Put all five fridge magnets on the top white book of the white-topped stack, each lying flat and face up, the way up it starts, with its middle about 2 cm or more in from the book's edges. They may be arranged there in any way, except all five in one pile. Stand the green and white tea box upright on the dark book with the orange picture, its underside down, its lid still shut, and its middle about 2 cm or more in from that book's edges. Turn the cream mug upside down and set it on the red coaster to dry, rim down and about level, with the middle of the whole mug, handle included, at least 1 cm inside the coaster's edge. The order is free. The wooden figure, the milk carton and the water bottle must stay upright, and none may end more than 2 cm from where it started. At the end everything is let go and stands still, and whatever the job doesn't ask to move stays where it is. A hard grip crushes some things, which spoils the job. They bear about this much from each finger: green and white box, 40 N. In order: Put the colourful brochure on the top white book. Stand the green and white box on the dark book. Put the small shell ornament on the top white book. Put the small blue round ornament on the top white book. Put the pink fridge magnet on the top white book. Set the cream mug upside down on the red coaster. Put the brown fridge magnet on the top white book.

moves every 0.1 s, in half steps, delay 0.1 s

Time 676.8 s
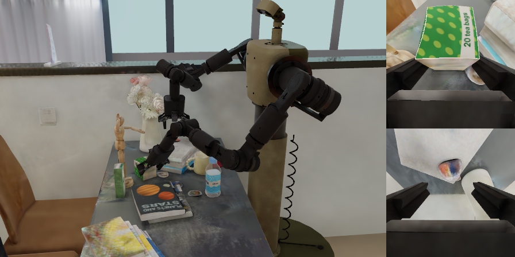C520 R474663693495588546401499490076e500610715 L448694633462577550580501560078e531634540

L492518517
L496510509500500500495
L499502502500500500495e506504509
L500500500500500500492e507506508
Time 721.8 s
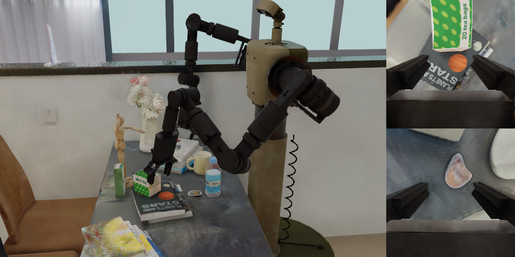C520 R482695723482598488409488539076e498540741 L465670570480597516563500577076e527625519

R465498471481554488500e496498446
R465494471483542492500e499498459
R479494479491524496500e499500472
R492498491497512498500e501498488
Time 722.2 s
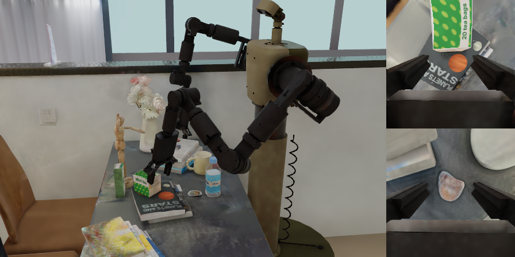C520 R475694717484597482426500568076e497540733 L465670570480597516563500577076e527625519

hold
hold
hold
hold
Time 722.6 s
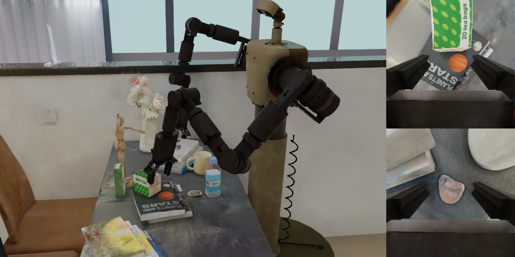C520 R476694717484597482426500567076e497540731 L465670570480597516563500577076e527625519

R500502500500500500496
R497502500500502500500
R498504499
R498504499500502500500
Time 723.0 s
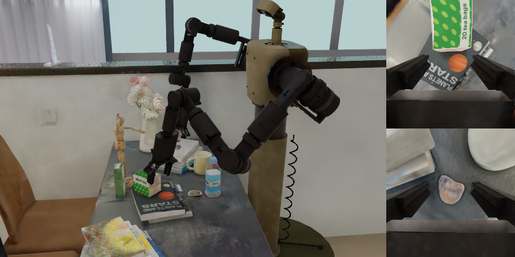C520 R475695717484597482426500568072e497540731 L465670570480597516563500577076e527625519

R499506502500504500500
R497506500
R498504499500504500500
R498504499
